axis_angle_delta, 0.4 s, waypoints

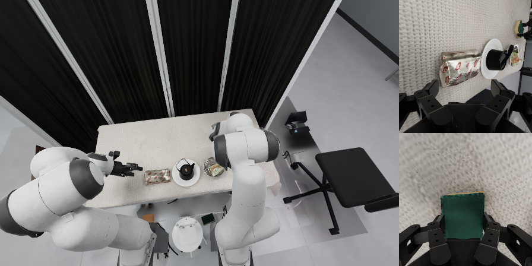R 539 -275 27, 1 0 -100, -93 38 -1, 55. L 320 280 115, 10 -70 -71, 8 -70 71, 85. Camera -81 -47 1133, 55 -3 -84, -2 -100 2

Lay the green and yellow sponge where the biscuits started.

right position: -0.1 0.0 0.2; rotation: 0.63 0.78 0.06 0.1
left position: -0.9 -0.1 1.1; rotation: 0.01 0.81 0.58 0.9; gripper: 8.5
